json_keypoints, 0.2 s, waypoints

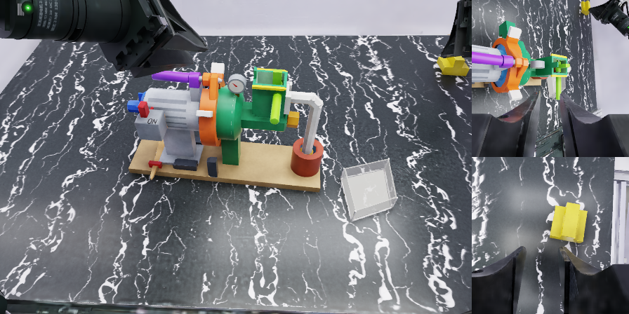R 579 -420 79, 81 8 -58, 10 -100 0, 41. L 268 76 264, 74 -50 -45, -6 -72 69, 25. Camera -104 -8 483, 67 5 -74, 6 -100 -2
{"right": {"points": [481.8, -430.1, 148.4, 576.3, -390.0, 79.3, 582.3, -450.3, 79.1]}, "left": {"points": [178.7, 135.9, 317.6, 266.2, 60.0, 279.1, 269.0, 92.2, 248.1]}}

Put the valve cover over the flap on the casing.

{"right": {"points": [499.9, -439.8, 143.0, 602.6, -411.5, 79.9, 601.2, -472.7, 79.9]}, "left": {"points": [178.6, 135.9, 317.7, 266.0, 60.0, 279.2, 268.9, 91.9, 248.4]}}
